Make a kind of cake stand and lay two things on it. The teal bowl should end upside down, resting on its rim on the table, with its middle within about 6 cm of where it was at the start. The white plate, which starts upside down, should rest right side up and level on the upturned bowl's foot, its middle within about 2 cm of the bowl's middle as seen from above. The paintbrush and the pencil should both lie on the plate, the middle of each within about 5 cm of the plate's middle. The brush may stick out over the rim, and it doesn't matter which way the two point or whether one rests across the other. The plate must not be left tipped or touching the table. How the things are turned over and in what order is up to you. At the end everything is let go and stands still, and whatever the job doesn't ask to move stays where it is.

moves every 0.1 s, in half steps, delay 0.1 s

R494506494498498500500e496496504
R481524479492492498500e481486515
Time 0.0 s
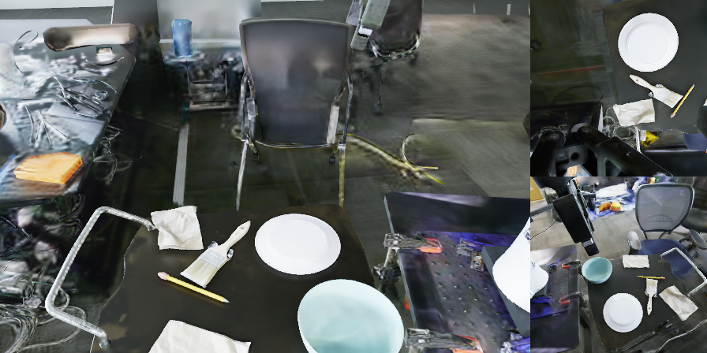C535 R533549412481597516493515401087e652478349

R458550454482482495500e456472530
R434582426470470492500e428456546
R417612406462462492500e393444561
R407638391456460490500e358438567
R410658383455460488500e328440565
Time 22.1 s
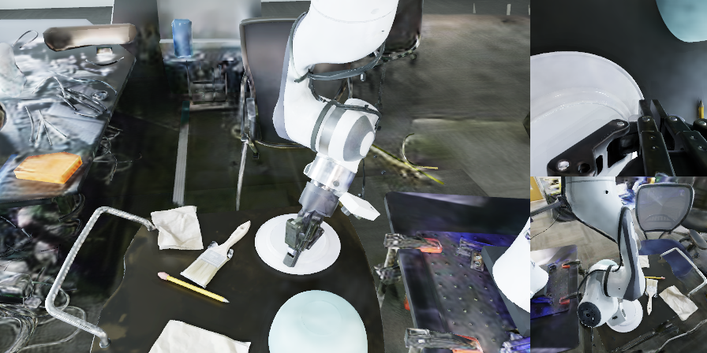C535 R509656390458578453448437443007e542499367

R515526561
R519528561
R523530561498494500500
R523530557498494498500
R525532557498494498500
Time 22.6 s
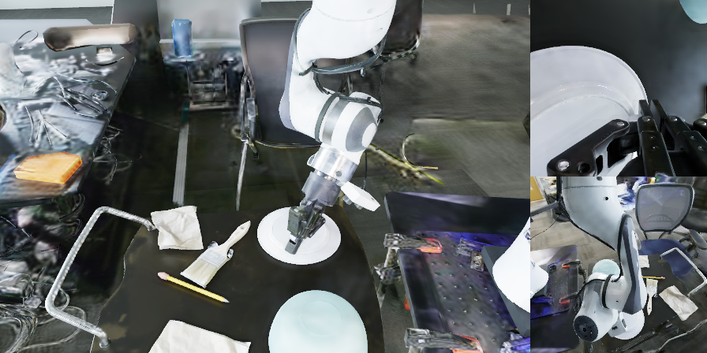C535 R511655399456577454448436444007e542501372

R525532557498494498500e488540545
R525532555498494498500e490540546
R523532551498494498500
R522534545498494498500
R518534531498494498500
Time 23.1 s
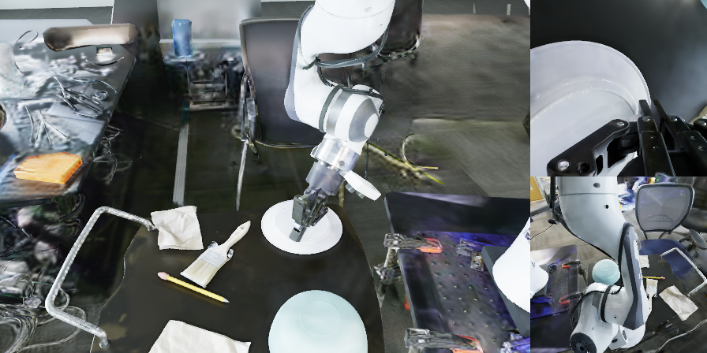C535 R513655408456577453448436444007e543502377

R517534525498494498500
R517536523500494496500
R519536527500494496500
R521536529500494496500
R522536531498494496500
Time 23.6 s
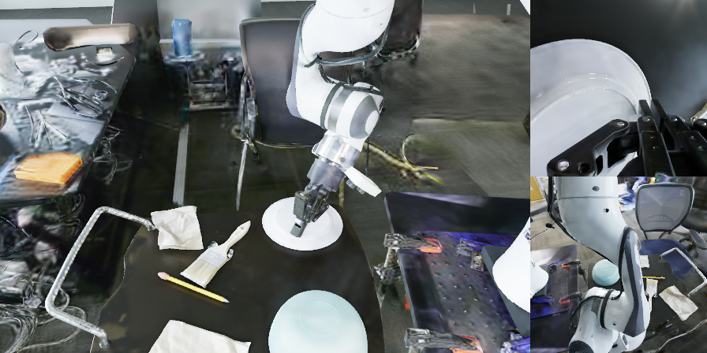C535 R514654411455576453449435444007e543503378

R521536527498494496500
R519536521498494496500
R517536517498494496500
R515536513498494496500
R515536511500494496500
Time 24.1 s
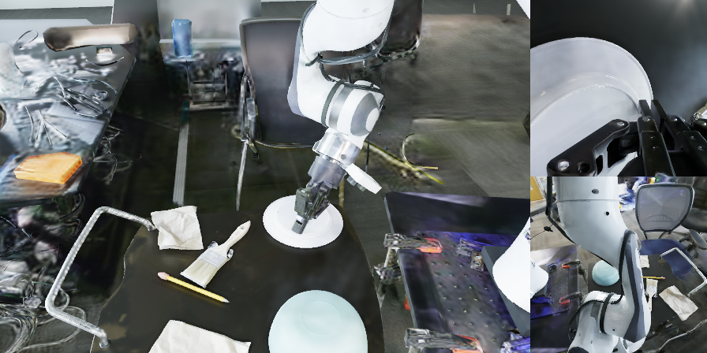C535 R515654413455576453449435443007e543504380

R515536511500496496500
R515536511
R515536511500496496500
R515536511500496496500
R510502509500496496500
R506466506500496496500
R492466500
R477470489
R471482480
R479494479
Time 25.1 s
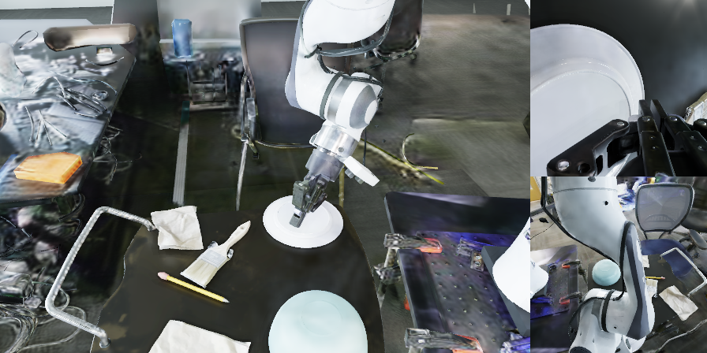C535 R513650414456577453450436442007e544501378

R485502483
R487504487
R487504489
R484504491
R482504491
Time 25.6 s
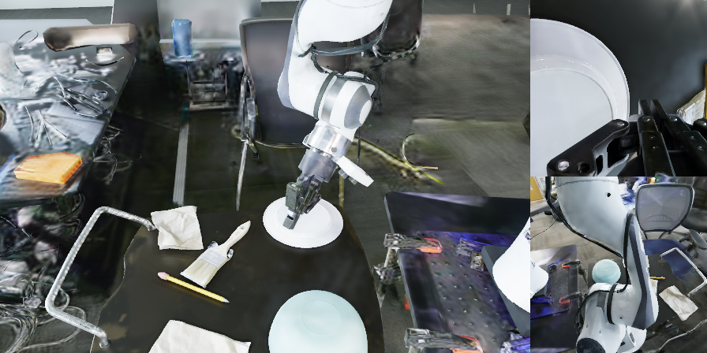C535 R510649411457577452450436442007e544500375

R484506493
R488506497
R490506499
R492508502
R492508502
R492508502
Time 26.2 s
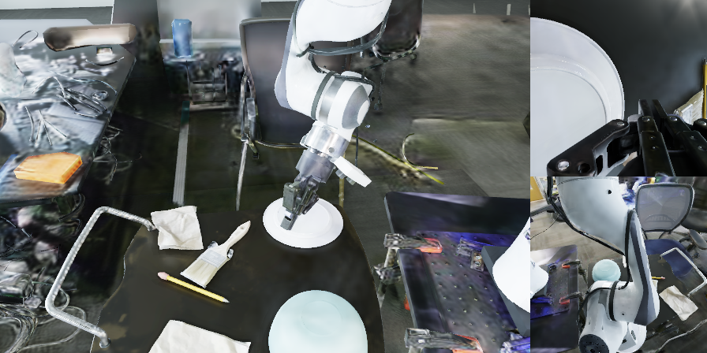C535 R508649410457577452450436442007e544500375

R492506502
R494504502
R498504504
R500502504
R502502504
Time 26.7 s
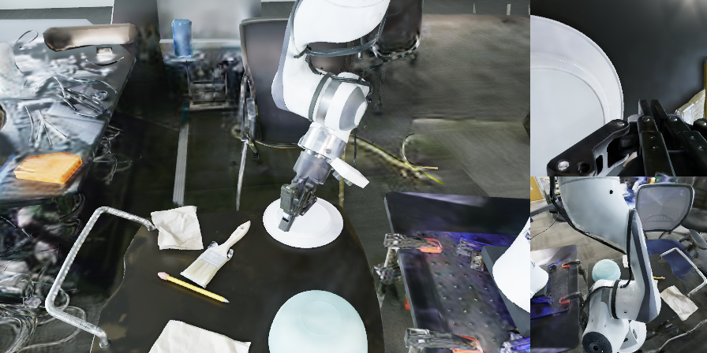C535 R507650410458577452449436442007e544500375

hold
hold
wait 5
R502516500
R502532500
R504540502498498500500
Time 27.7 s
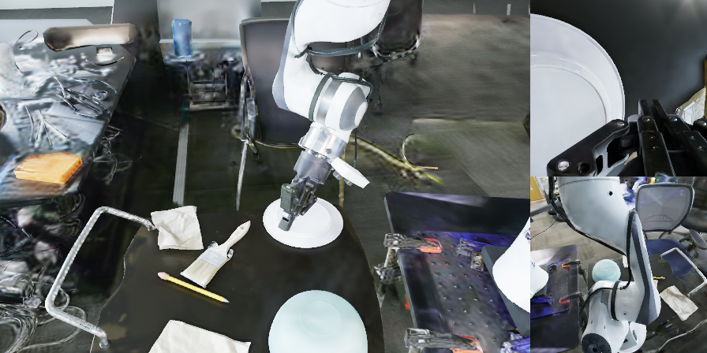C535 R507650410457577452448436443007e544501376

R504544504
R502540508
R498534508
R496530506
R496526506502498506500
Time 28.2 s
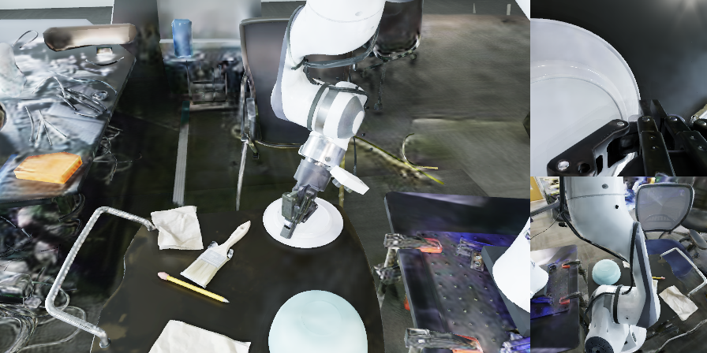C535 R508656410459577451447437443007e541505377

R503524514502498506500
R511524521
R515526525
R517526527
R519526527
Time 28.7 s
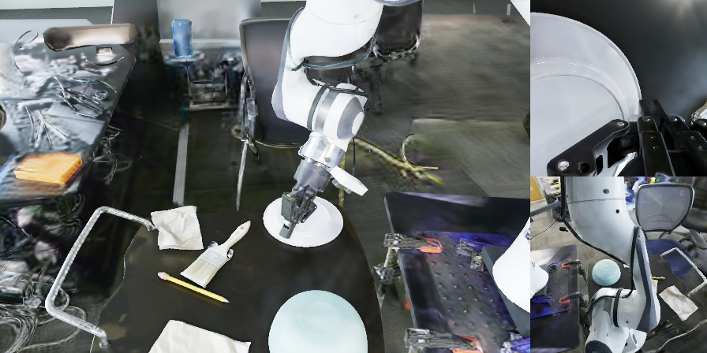C535 R508656412458576451449435444007e541506379

R521526527
R523526527
R527526527
R525526523
R525526519
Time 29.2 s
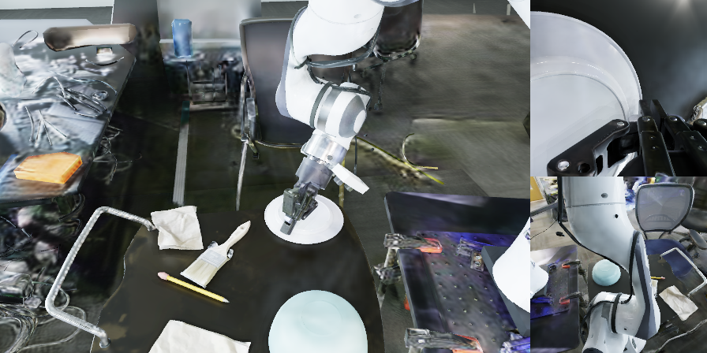C535 R509656414456575451449434444007e542506381

R523526515504496496500
R523528513504496496500
R521526513504494496500
R521526513504494496500
R521526513504494496500
R521526513504496496500
R521526513504496496500
R516502509504496496500
R508476502504496496500
R517462523496502504500
R524448539487508511500
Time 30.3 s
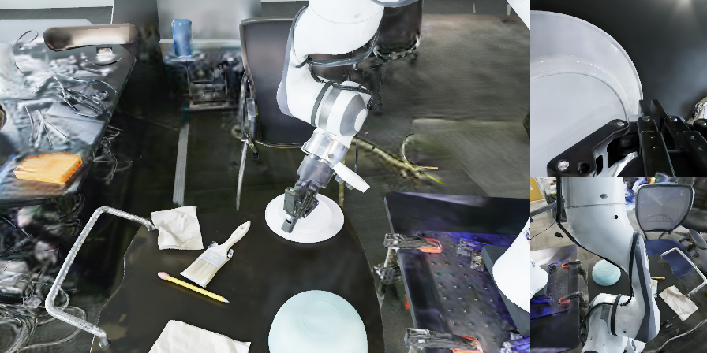C535 R509655416456576452449435444007e542507382

R537450560477516521511
R548458577471520527511
R545472568473518525508
R548484573475516525506
R545496568475514525506
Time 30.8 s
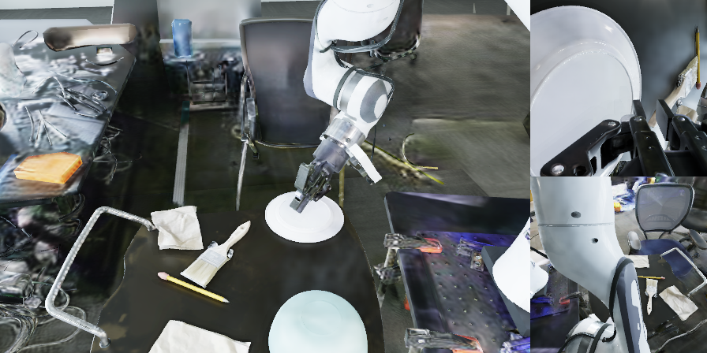C535 R516648427442564449451423459018e548507393

R533502552479510521506
R535504556477510523508
R537504562475512527507
R531502554477510523505
R537502562475512525507
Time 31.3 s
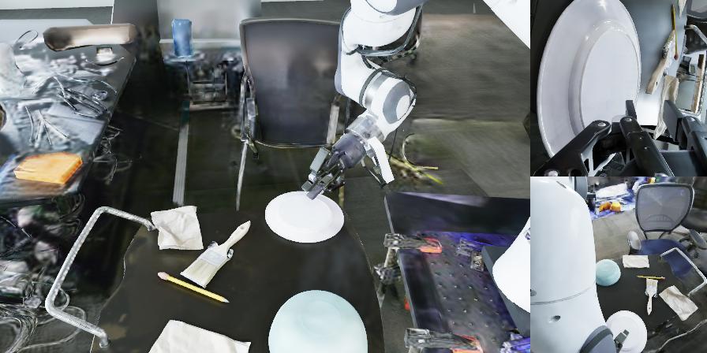C535 R523646439429547448459412476032e555516408

R539500568473514527507
R531500558475512523505
R533506562473514527505
R533512564468514530505
R525534555466510536506
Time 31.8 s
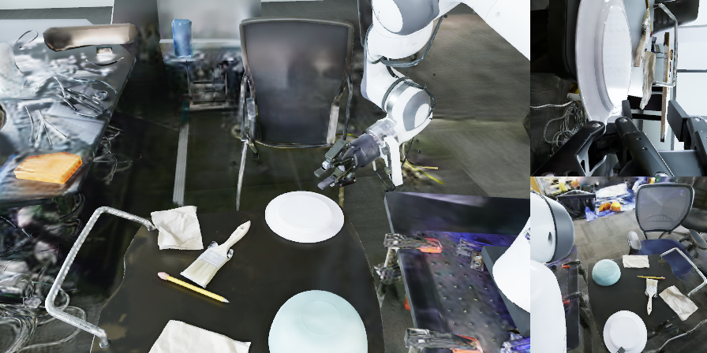C535 R531645451418529451472404492042e566528422

R522556547466508542500
R505576524468504546500
R492586506470500546500
R486568497476498535500
R471542486485496523500e538604500
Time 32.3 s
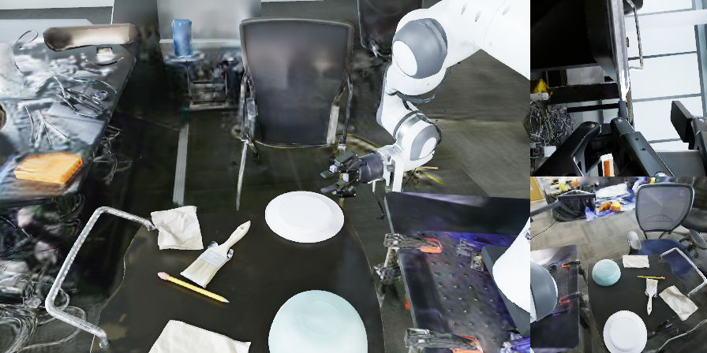C535 R534654457411500454495401510046e581550431

R461514484491494514500e512550497
R457494486494494508500
R469492488496494504500
R477496485496494500500
R481502481
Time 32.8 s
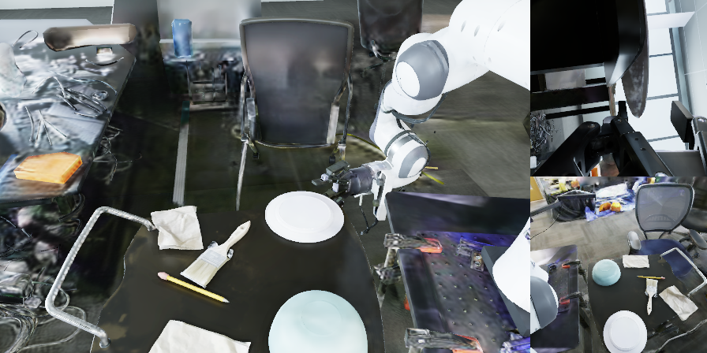C535 R528657455412489454504401514046e585561431

R483502479
R481504479
R481502479
R481502479e494482502
R481500479e494480502
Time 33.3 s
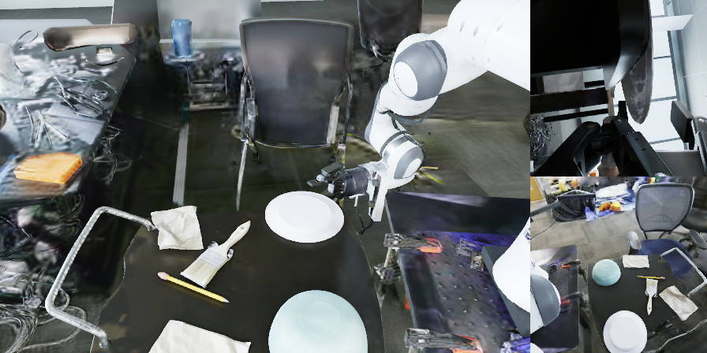C535 R525657454413489453505401515046e583561431

R487498481
R495494486
R503494488
R505494490
R505496490
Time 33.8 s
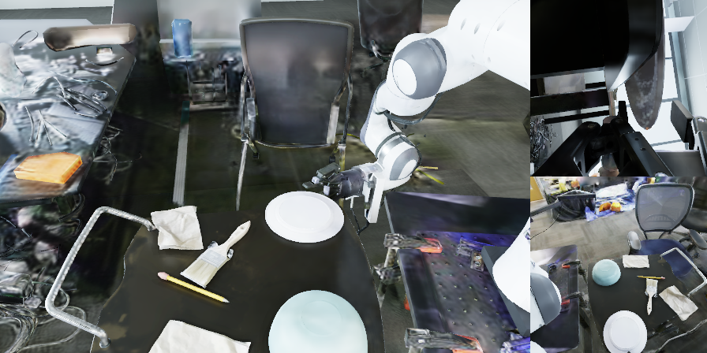C535 R522658453413489452504401514046e583561431

R505496490
R503494490
R500496494
R500496496
hold
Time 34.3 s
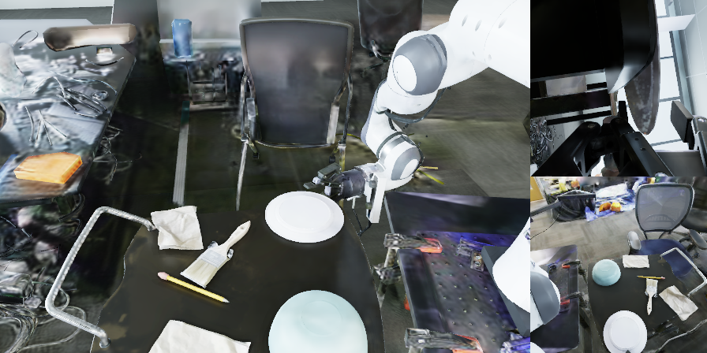C535 R522657451413490452503401516045e583559431

hold
hold
hold
hold
R500502500502500500460
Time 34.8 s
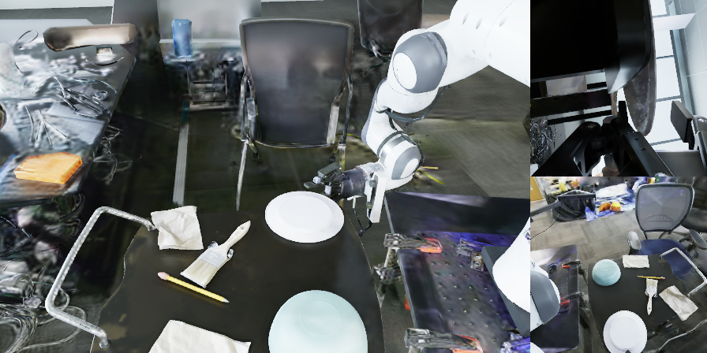C535 R523657451413490452503401516045e583558431

R500502500502500500460
R500502500502500500460
R500502500502500500467
R500502500502500500477
R500502500502500500486
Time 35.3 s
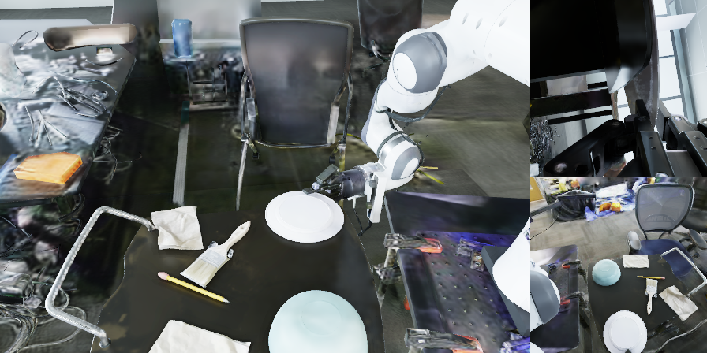C535 R523657451413490452503401516010e583558431

R500502500502500500492
R502506498500500500493
R502506498500500500493
R502506498
R502506498
R502506498
R502506498
R499480488498498498493
R495452478496498496493
R489444473485488487493
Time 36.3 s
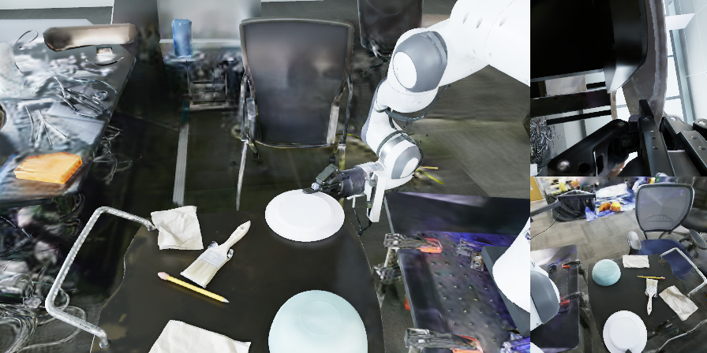C535 R522656451413490452503401517006e582557431

R483438473475480479493
R479442477467474472494
R477446483464472468494
R481448483462472466494
R485450483460472466494
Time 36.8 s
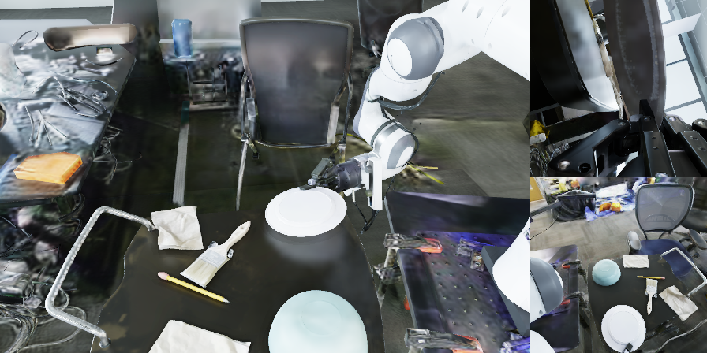C535 R520650447418493444487406531005e578551430

R489448479460472464494
R491444478460472464494
R491442472462472464494
R494438466462472464494
R494438456462472462494
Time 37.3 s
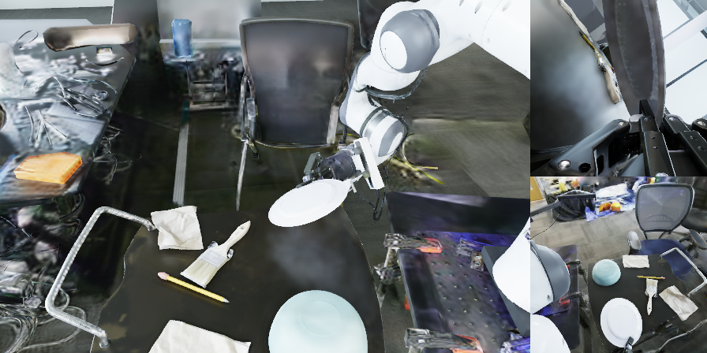C535 R518645442426497432461420546005e573546428

R497438448464472460494
R499438440464474458494
R501438436464474456494
R504438430466476456494
R506438426468476454494
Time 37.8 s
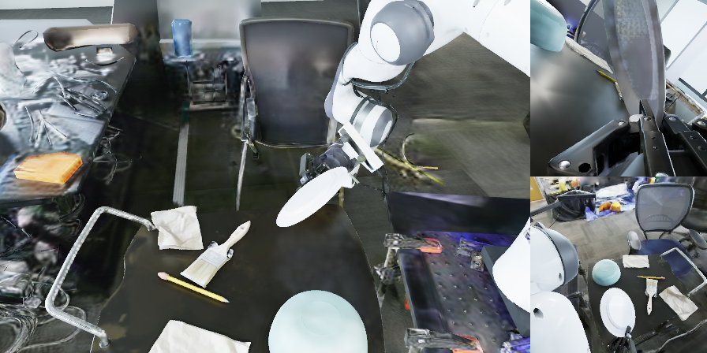C535 R518640432438500421435443551005e566541424

R506438420470478452494
R506438418470478452494
R508438414473478451494
R509440412475478451494
R511442412477480449494
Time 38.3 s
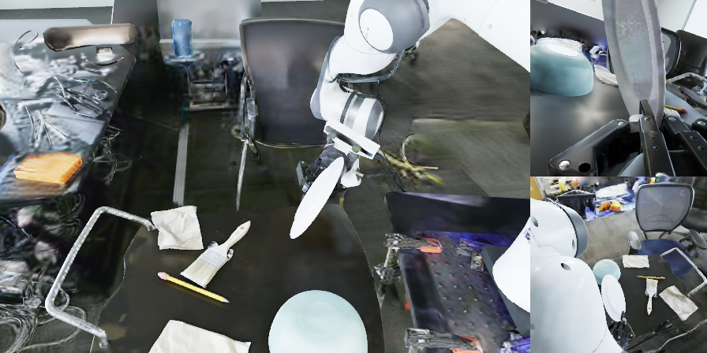C535 R519635418452503413415473546005e559533418

R513446411479480449494
R513450411481480447494
R513454413483482447494
R512460415485482445494
R512464417487482445494
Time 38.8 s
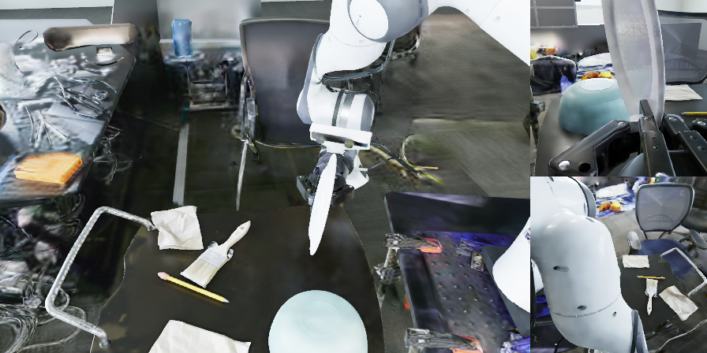C535 R522630401466504406406505535005e551525409

R514468417489482443494
R514470419491482443494
R512472423493482444494
R512476427495482444494
R512480431497482444494
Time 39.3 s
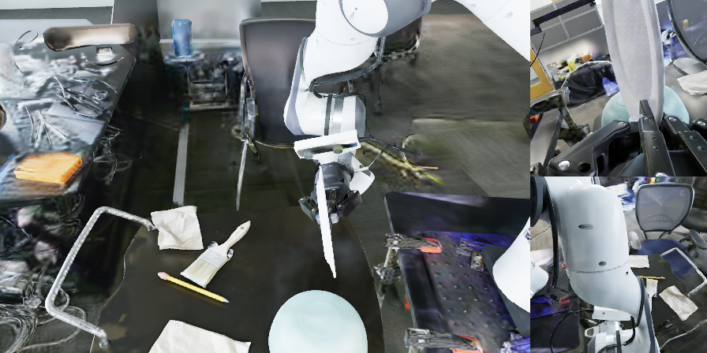C535 R526629385480507402410538521005e545520399

R511482433499482444494
R511484438499484442494
R509486442501484442494
R507488450503484442494
R506490454505484444494
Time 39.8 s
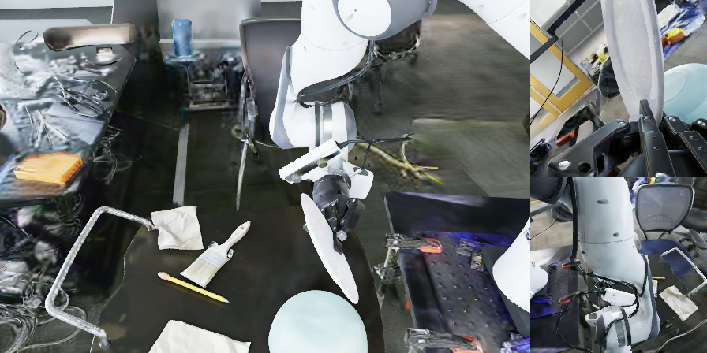C535 R529630373495510401427567510005e539518388

R504492460505484444494
R504492464507484444494
R501496474509484444494
R501500480511484444494
R499502488511484442494
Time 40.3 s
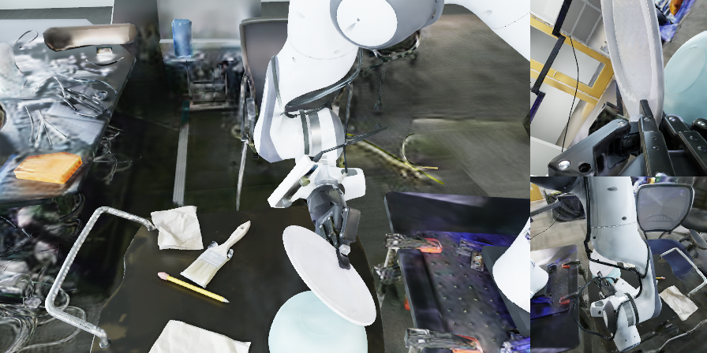C535 R531632365509513401452588507005e536518380

R496506494513482443494
R492512502515482445494
R490516505515482445494
R488518509517482445494
R487518511517482445494
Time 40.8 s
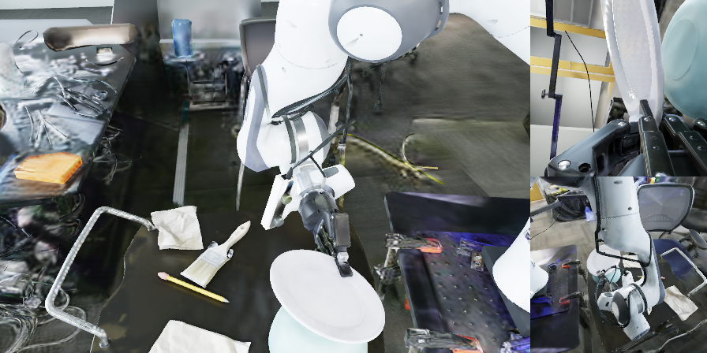C535 R532634363523516404482598512005e533520374

R487510511510486458494
R488506509508490468494
R489504509503492474494
R489504509503494474494
R489504509503494474494
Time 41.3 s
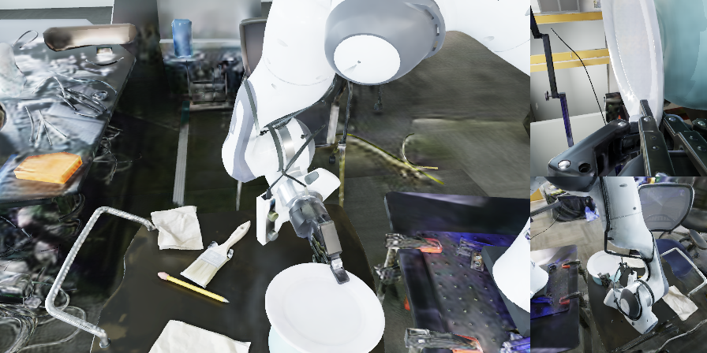C535 R532638363533519407502598520005e531524370

R488502507501494478494
R490496505499494484494
R490492503497494488494
R490488503496496492494
R488486503496498492494
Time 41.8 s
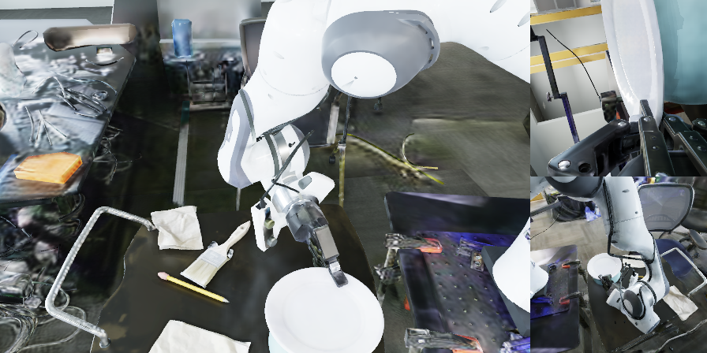C535 R532641364536518409509597523005e530528370

R488484503496498494494
R488484503496498494494
R490488501
R494494502
hold
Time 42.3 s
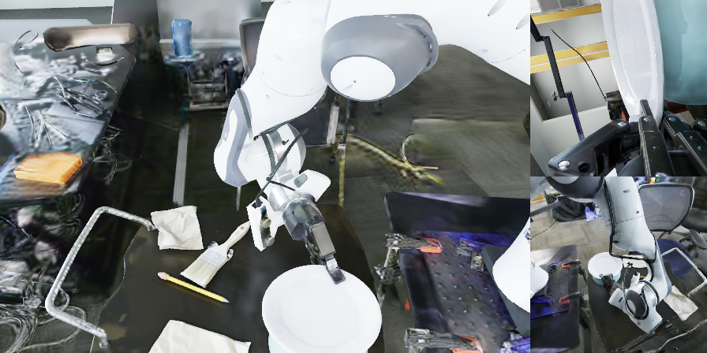C535 R530639364537516409511597522005e530528370

hold
hold
hold
hold
hold
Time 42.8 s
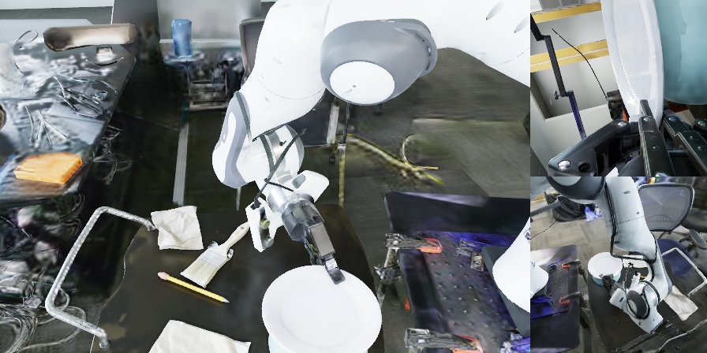C535 R530639364538516409512597522005e530529369

hold
R500504498504500504494
R498510498508500508494
R498510498508500508514
R498512496506500508500
R498506496504502506520
R500502496504502506511
R491498516504504506510
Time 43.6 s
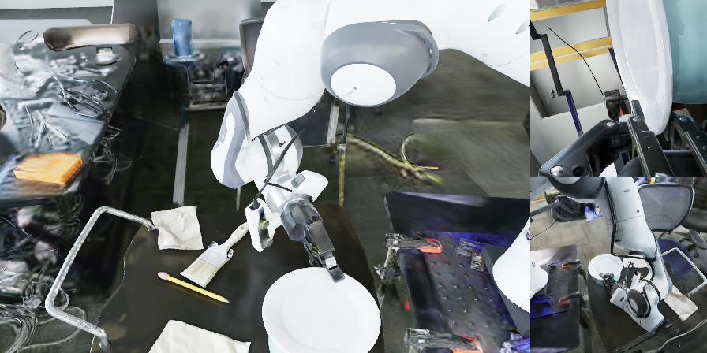C535 R530640365539517410512597523023e530529369

R484494535504504506506
R473490561504502508505
R464486578502502506500
R466460576513502511510
R471438567525502513510
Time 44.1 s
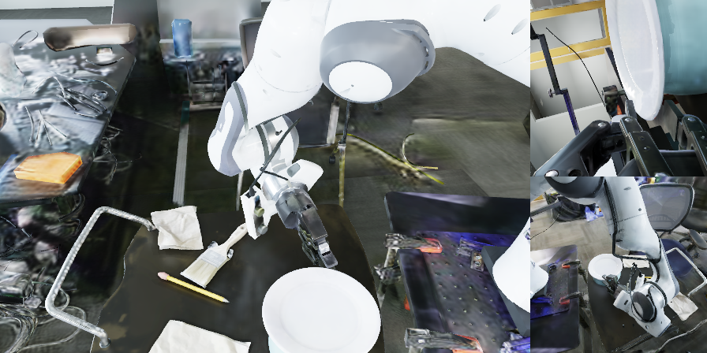C535 R527638372538521410509596526033e530528370

R480416545537502518519
R481398521547500522511
R480404503549496527515
R479414489549494529506
R471446486542488532507
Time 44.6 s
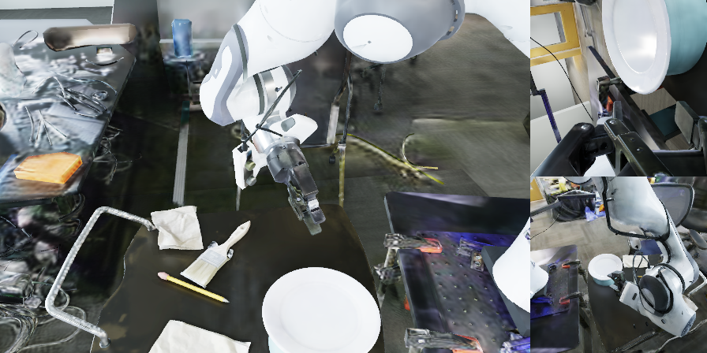C535 R522624384537545419498588548056e534513364

R462474492536482534500
R456494500532478536500
R451506510532476536500
R449508515530472536500
R449506517530470538500
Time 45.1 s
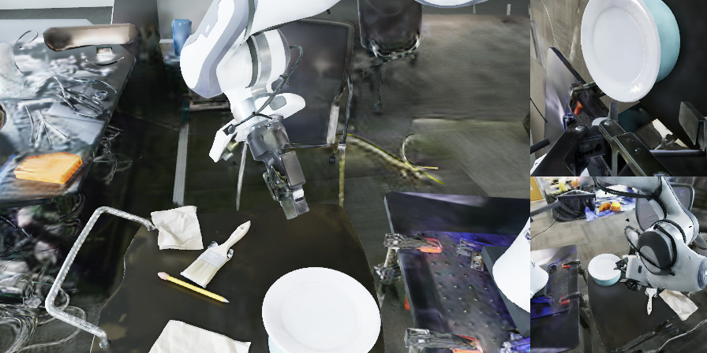C535 R511619385536569438475571565061e542498351

R447504517528468537500
R445502517528468537500
R443504517528468537505
R443506517528468537505
R443514519528466537505
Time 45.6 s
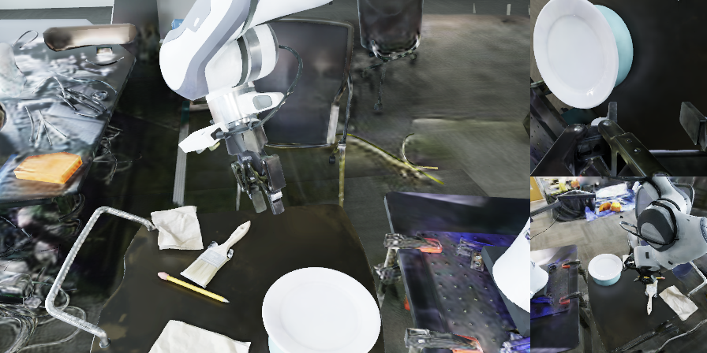C535 R499621389531587461449550570064e546495343

R443520519528466537500
R441532521528466537500
R437542521528468537500
R455536514519476527500
R459552512515482523500
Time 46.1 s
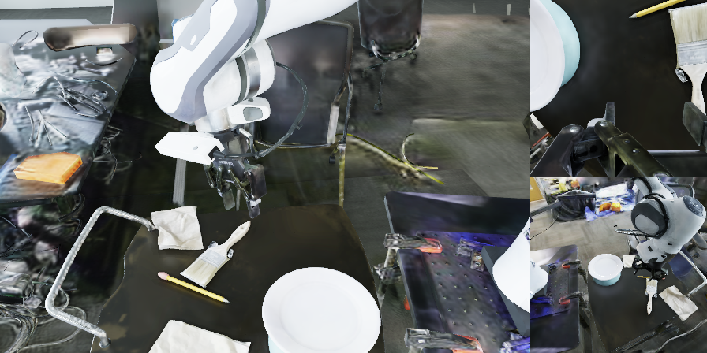C535 R486625393518597484427524565066e547495336

R457566516513482521500e476530499
R453578520513482523500e468540502
R465566518511486517500
R467560518509490514500
R465552518507492514500
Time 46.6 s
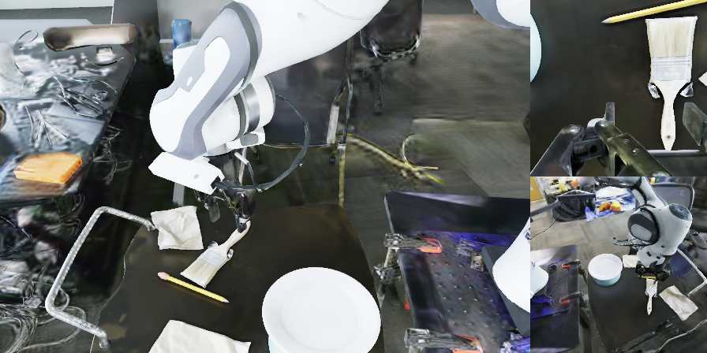C535 R480635395509599494420511558066e545499334

R463548516505492514500
R467544516503492512500
R471540515503494510500
R473534513503494510500
R475530511503494510500
